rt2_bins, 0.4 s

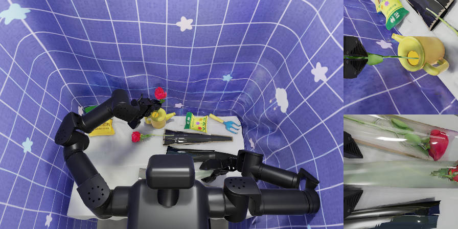R 204 -194 15, -3 51 -86, 100 7 0, 59. L 530 59 251, 60 -39 -70, 69 70 19, 3. Camera -101 -5 1235, 50 -1 -87, 0 -100 1

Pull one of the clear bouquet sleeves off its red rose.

0 128 128 129 128 128 128 114 130 132 112 128 128 128 255
